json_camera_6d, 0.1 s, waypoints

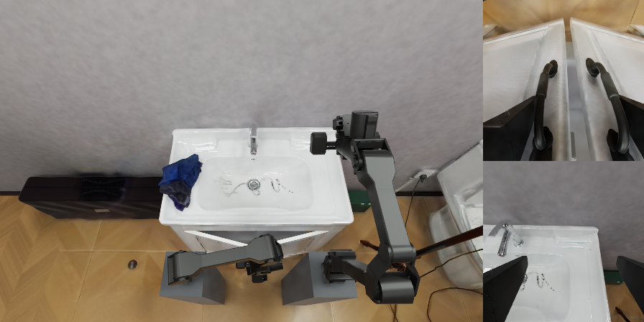R 291 -73 784, 1 -32 95, 100 -2 -2, 86. L 69 463 1220, 1 14 99, -100 2 1, 74. Camera 1015, -3 -52 -86
{"right": {"position": [0.291, -0.073, 0.784], "rotation": [-0.027, -0.946, -0.323, 1.000, -0.022, -0.017], "gripper": 0.086}, "left": {"position": [0.069, 0.463, 1.220], "rotation": [0.019, 0.989, -0.145, -1.000, 0.021, 0.012], "gripper": 0.074}}

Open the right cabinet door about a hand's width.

{"right": {"position": [0.291, -0.073, 0.784], "rotation": [-0.027, -0.946, -0.324, 1.000, -0.023, -0.017], "gripper": 0.086}, "left": {"position": [0.072, 0.468, 1.216], "rotation": [0.018, 0.988, -0.156, -1.000, 0.021, 0.016], "gripper": 0.072}}
